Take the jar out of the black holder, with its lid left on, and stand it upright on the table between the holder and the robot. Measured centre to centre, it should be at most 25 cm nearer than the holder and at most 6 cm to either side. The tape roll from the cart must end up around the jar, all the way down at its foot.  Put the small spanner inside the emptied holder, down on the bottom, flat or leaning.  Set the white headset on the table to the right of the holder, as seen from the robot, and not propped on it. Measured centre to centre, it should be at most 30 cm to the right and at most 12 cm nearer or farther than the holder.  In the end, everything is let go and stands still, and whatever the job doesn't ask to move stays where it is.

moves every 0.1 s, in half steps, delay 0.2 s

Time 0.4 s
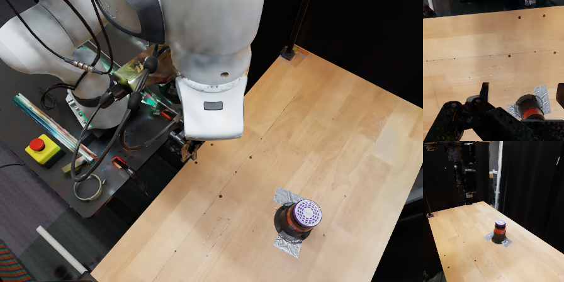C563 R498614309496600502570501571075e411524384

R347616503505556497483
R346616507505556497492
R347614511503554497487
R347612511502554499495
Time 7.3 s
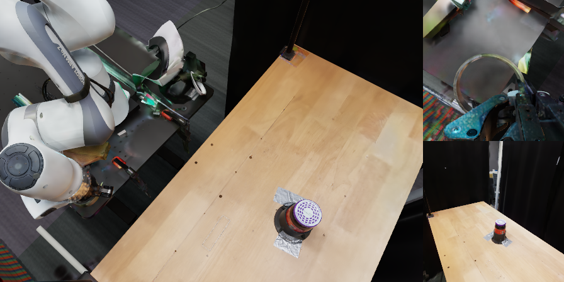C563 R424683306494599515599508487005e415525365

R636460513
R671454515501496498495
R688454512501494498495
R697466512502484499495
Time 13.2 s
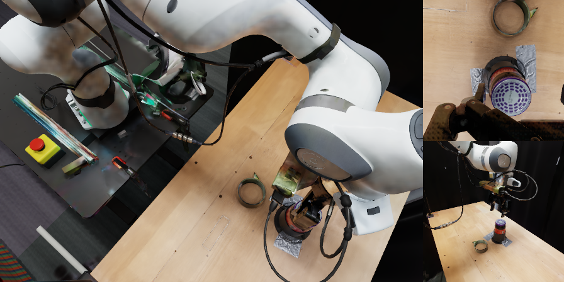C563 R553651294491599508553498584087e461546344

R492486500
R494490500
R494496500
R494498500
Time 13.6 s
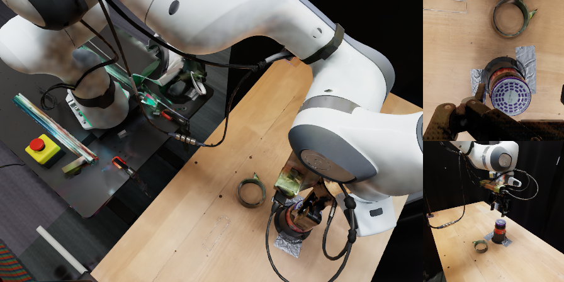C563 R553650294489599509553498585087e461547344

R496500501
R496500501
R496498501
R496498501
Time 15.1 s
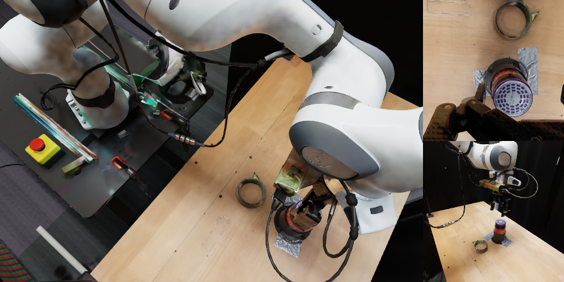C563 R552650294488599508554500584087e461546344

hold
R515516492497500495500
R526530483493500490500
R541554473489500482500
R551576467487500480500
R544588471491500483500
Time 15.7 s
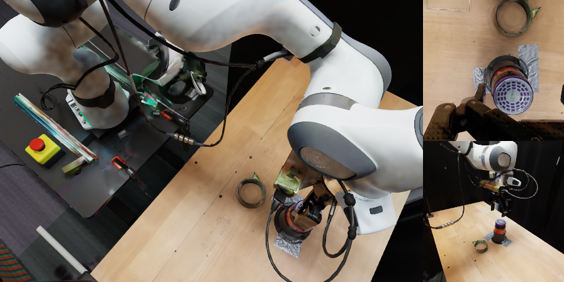C563 R554651293491599506553500585087e461546344

R533594479493500488500
R523592486496500493500
R518586489
R517576492
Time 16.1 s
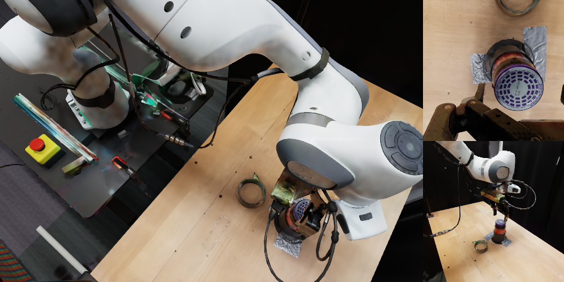C563 R558662290498600501553500585087e463549343

R515568492
R515558492
R515552492
R515538492
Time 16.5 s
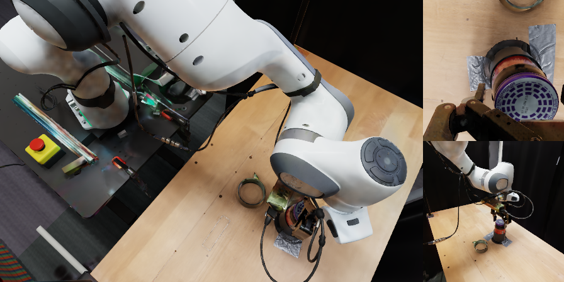C563 R558673290499600501553500585087e466553341

R515526492
R515516492
R513512491
R512510493
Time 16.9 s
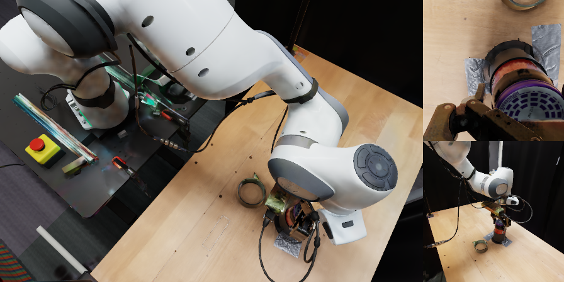C563 R558677290499600501553500585087e467555340

R510508495
R510504495500502500460
R507500496500500500460
R505500497500500500460
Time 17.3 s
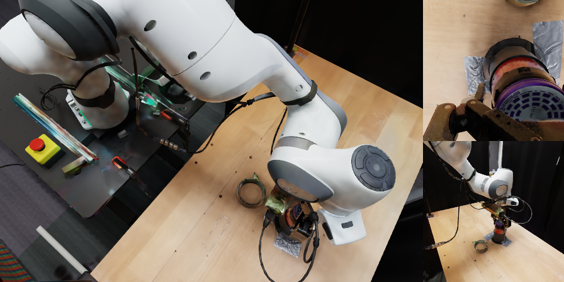C563 R559678289500600500553500585086e468555339

R502498499500500500460
R500482500500500500460
R500466500500500500460
R500448500500500500460
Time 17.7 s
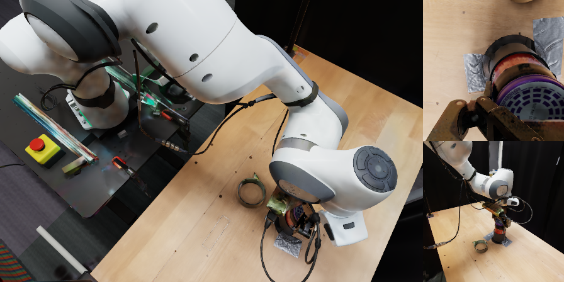C563 R560678288500600500553500585072e468556339

R502430501
R502414501
R500404500
R499398502
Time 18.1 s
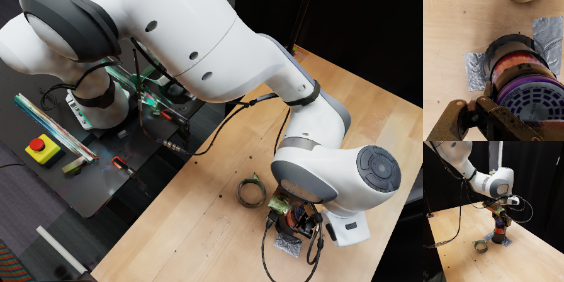C563 R560676288500600500553500585072e468555340

R497398503
R494400505
R494404505
R492424506
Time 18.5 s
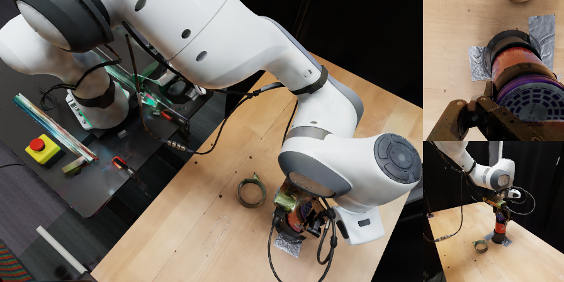C563 R561667288500600499553501585072e466553341

R492444506
R490460507
R489468509
R488470511
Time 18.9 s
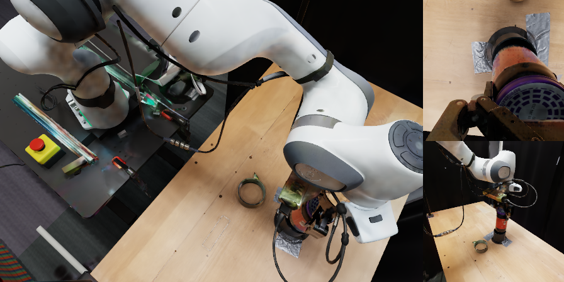C563 R562660287500600498553502585072e465550342

R489470509
R489472509
R491478508
R494486507
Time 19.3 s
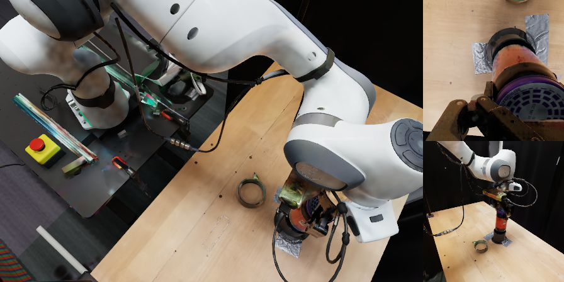C563 R561659287500600499554501584072e464550343

R494498507
R496506507
R496508505
R497506503
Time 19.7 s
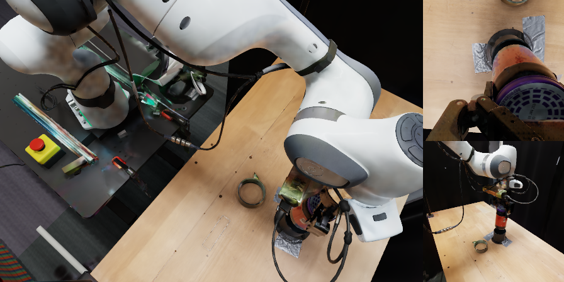C563 R561655288500600500554500584072e463548343

hold
hold
R505498497
R505498497
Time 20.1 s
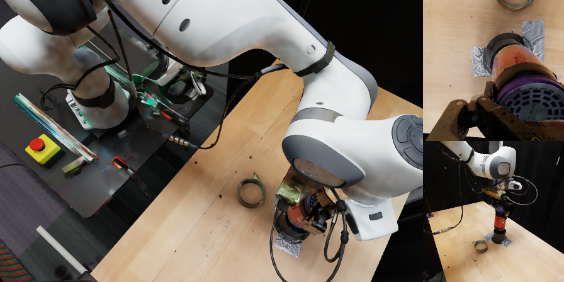C563 R560656289499600500553500585072e463548343

R505500497
hold
hold
hold
hold
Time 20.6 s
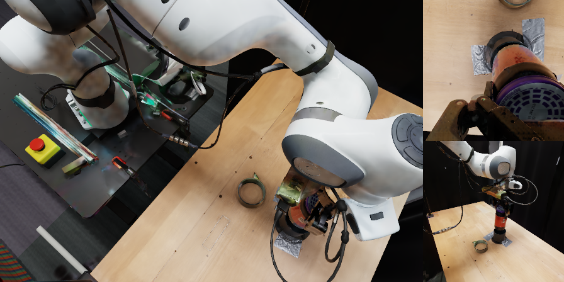C563 R560656288500600500553500585072e463548343

R488500507504500501490
R475500515506500502490
R452500530510500501490
R431498542514500502490
R406498558518500501490
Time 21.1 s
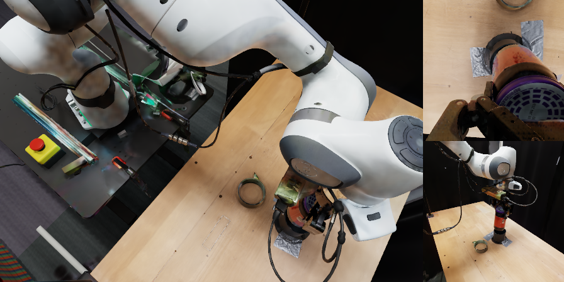C563 R558657290500600503554498584072e461547344

R390498568520500502490
R386516569521502500490
R390532568521502500490
R410552557516500501490
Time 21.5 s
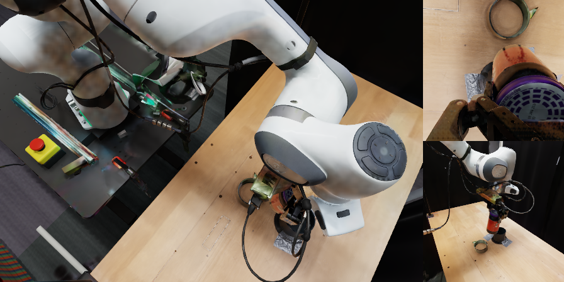C563 R547658297499599512554490584072e456542345

R431566544513500500490
R460560530506500500490
R480550519
R497528510
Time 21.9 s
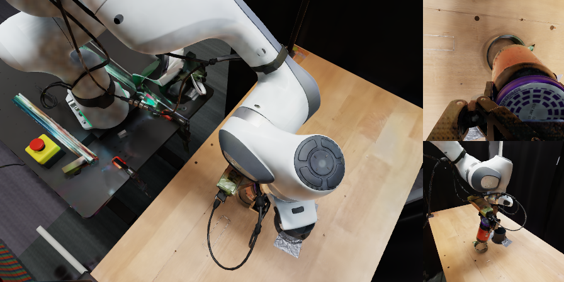C563 R533667305499598521554483582072e450538347

R507512504
R511504499
R511502499
R511502499
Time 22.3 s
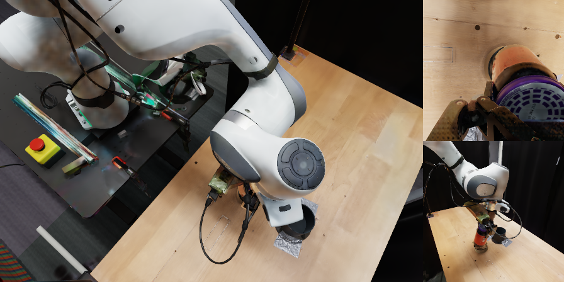C563 R531670307499598521554483582072e450538347

R511502499
R509502498
R509502496
R507502496
R507502496
R507502496
R505502497
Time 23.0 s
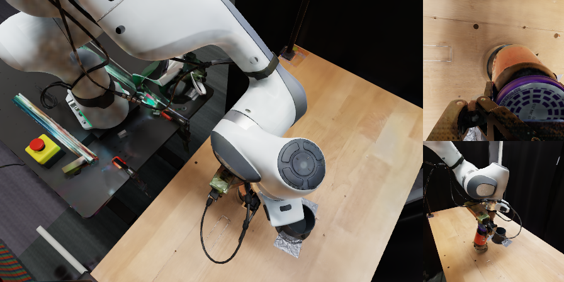C563 R531670307499598521554482582072e450538347

hold
hold
hold
R498498501
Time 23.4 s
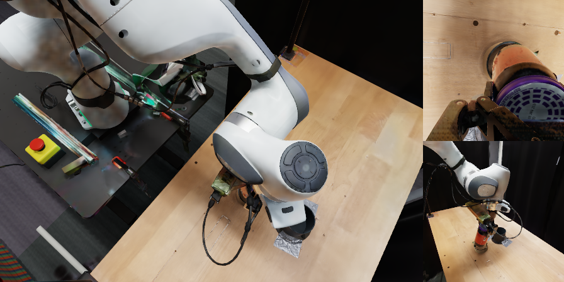C563 R532671306500598521554482582072e451539346

R498498501
R498498501
R498498501
R498498501
R498498501
R497504503
R497512503502500501490
R497518503
R498522501
R501522498
R502518492
R506514485
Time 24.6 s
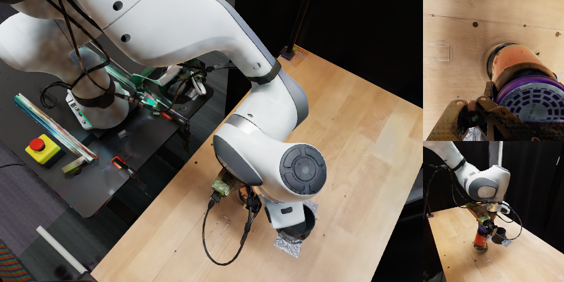C563 R532673307499597522554482582072e452540346

R509510478
R509508478497500497490
R506508479492500498490
R504508487487500496490
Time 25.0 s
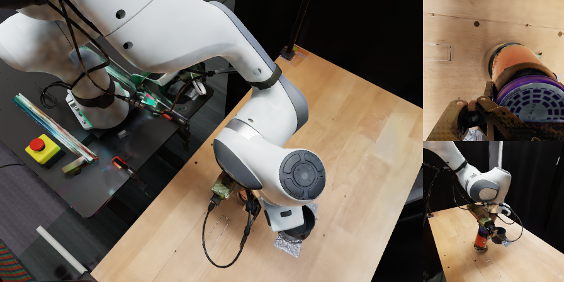C563 R532674306499597523554481582072e452540344

R502510492480500496490
R498514499474500497490
R491514508470500497490
R486512513470500497490
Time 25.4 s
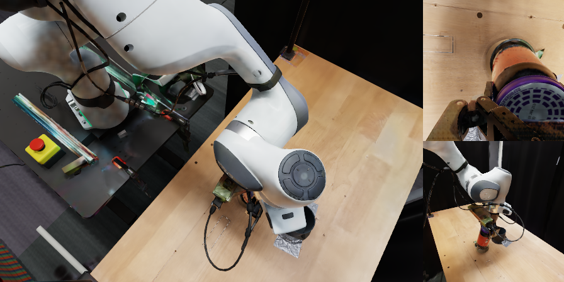C563 R534674303501598520554483583072e453541344

R481506515470502497490
R480504511471502498490
R479504508474502497490
R481504507480502498490
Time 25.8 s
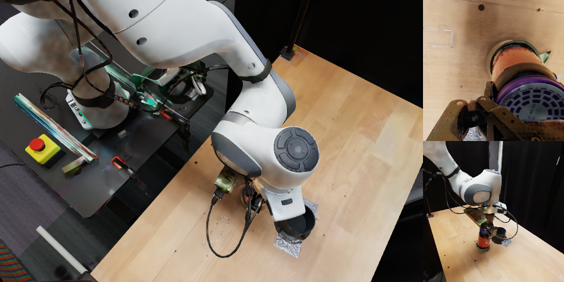C563 R535678305503600508553491584072e454540347

R482504505482502497490
R482506503486502498490
R483508501490502499490
R483506501492502500490
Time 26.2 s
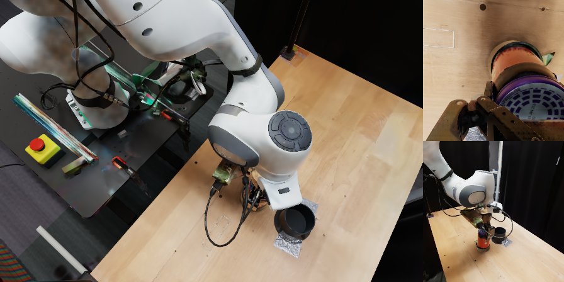C563 R534679306503600501553497585072e454539349

R484506499492502500490
R484506499492502500490
R483506501492500500490
R485506502492500500490
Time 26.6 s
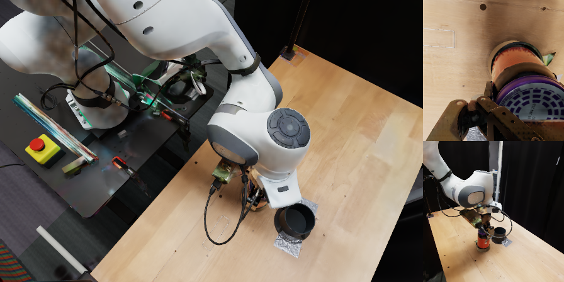C563 R534679306504600500553498585072e454539350

R484506504
R486504504
R489504503
R491504502
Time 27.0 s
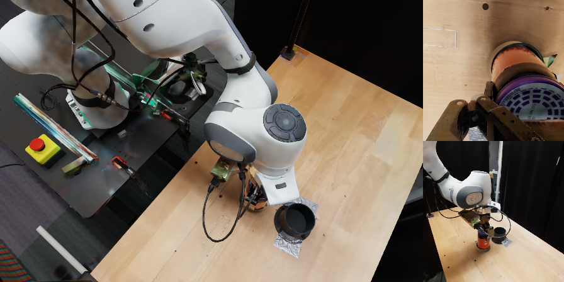C563 R534679306504600497553500585072e453538351

R496504501
R498504501
hold
hold
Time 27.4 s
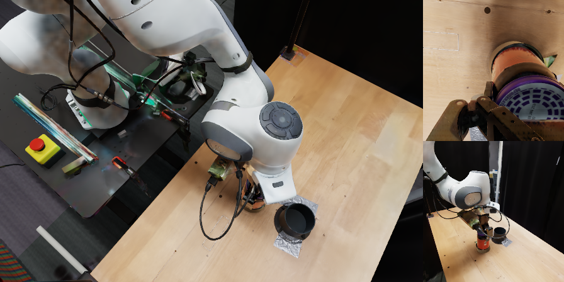C563 R532679306504600496553501585072e453538351

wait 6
R500504500502500501516
R500504500502500501516
R500504500502500501516
R502502499502500501510
R507472496
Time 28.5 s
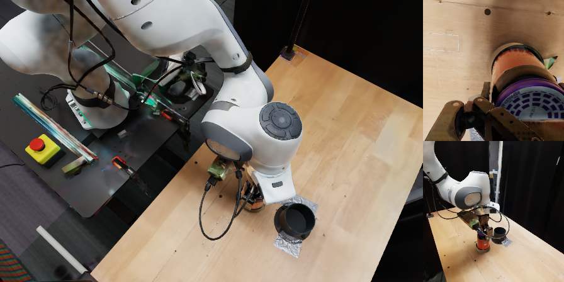C563 R532680306504600497553501585081e453538351

R510444495
R512408495
R512378495
R501366532501486498500
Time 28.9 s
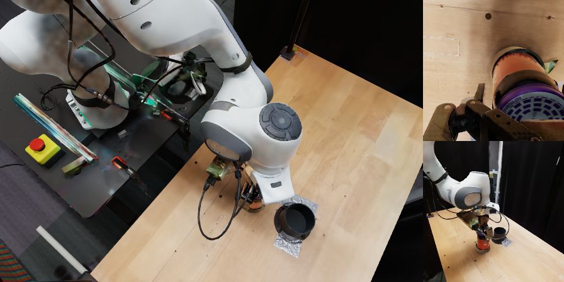C563 R531678306502600497554502584087e451536353

R490368568502470501500
R476390618503450505500
R459412655502436507500
R446428676502428509500
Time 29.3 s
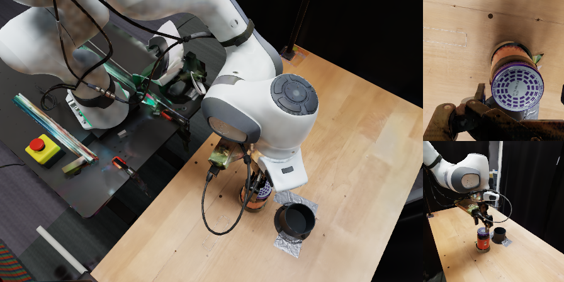C563 R531662309501600496546503589087e444531359

R438436682500424508500
R431438680498420508500
R428440675496418507500
R421442669492416506500
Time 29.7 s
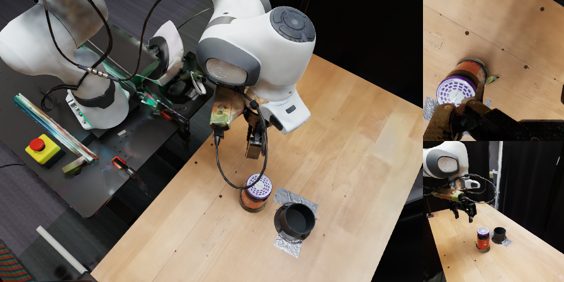C563 R525653334495600496511504599087e433526372

R418444666490414507500
R413450660486412506500
R410454657484410504500
R407460648482410503500
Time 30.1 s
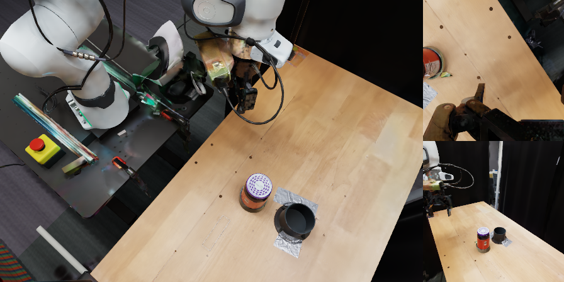C563 R515647360491599489467507594087e418524384

R404464641480410503500
R403470632479410500500
R403476626477410500500
R401482617476410497500
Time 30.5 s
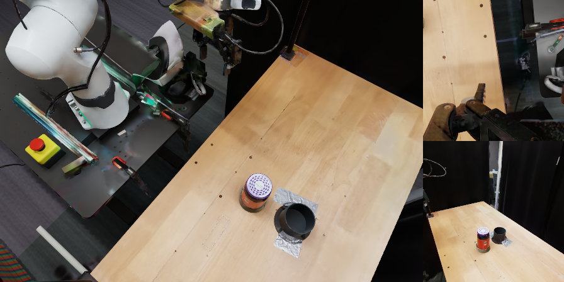C563 R502643383494597476427512568087e399527390

R399486610474412497500
R399490602473412494500
R401494596471414493500
R408496586473420492500
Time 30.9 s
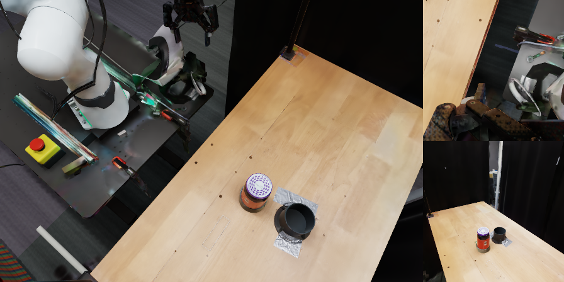C563 R487642401507592462405518526087e381533387

R415498575475426493500
R435498558481442494500
R452498544487454496500
R473498528494472498500
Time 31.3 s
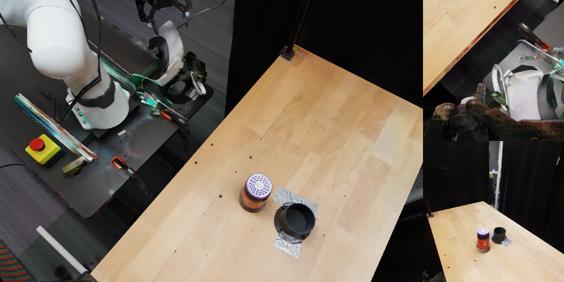C563 R473642414526585455404521483087e369538376

R487498517498486499500
R495496511502492501500
R497496510
R497496512
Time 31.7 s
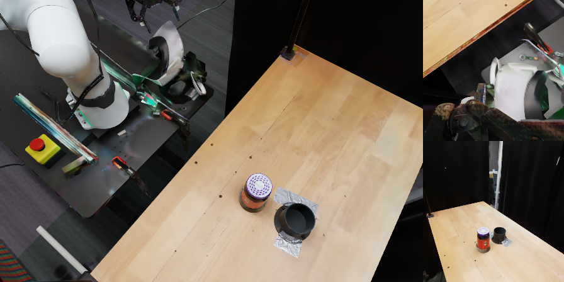C563 R469642417534582455407521469087e367541371

R497496512
R497496512
R497498510
R498498508
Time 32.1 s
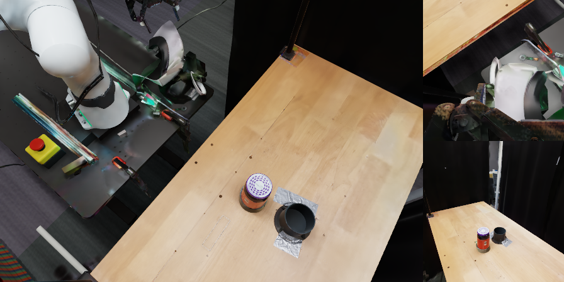C563 R469642418534583455408521467087e366541371

R498500506
hold
hold
hold
